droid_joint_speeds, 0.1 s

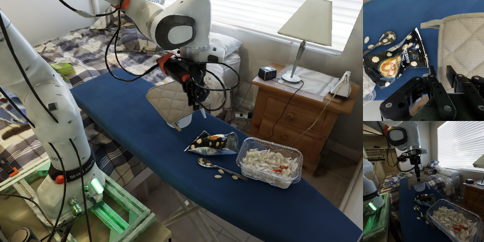R joints -19 -18 -6 -149 -3 132 -2, 376 -172 143, 0 0 -100, 32 95 0, 25. Camera -184 -573 624, 60 49 -63, 63 -78 -1

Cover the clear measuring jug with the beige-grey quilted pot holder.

[0.02, -0.25, 0.01, 0.39, 0.00, -0.67, -0.02, 0.25]
